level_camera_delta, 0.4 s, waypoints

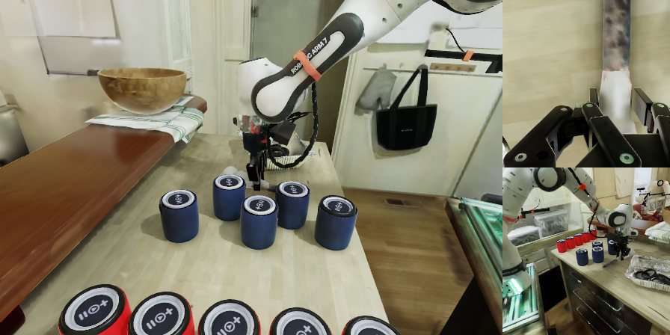R 39 410 701, 11 99 -4, -28 -1 -96, 36. Camera 440, 2 45 89, 100 -4 0

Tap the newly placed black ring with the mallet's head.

R497514502501500502464
